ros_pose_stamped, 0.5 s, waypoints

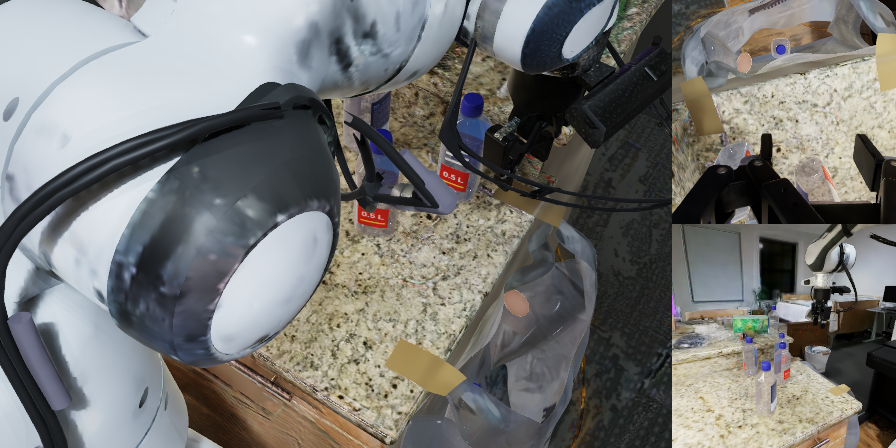R 511 -124 239, 1 0 -100, -94 34 -1, 62. Camera -97 -211 874, 54 29 -79, 47 -88 0
pose: {position: {x: 0.5114, y: -0.1243, z: 0.2389}, orientation: {x: -0.576, y: 0.817, z: -0.001, w: 0.006}}
gripper: {position: 0.0623}

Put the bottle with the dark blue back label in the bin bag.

pose: {position: {x: 0.4435, y: 0.0965, z: 0.2372}, orientation: {x: -0.572, y: 0.820, z: 0.000, w: 0.002}}
gripper: {position: 0.0619}
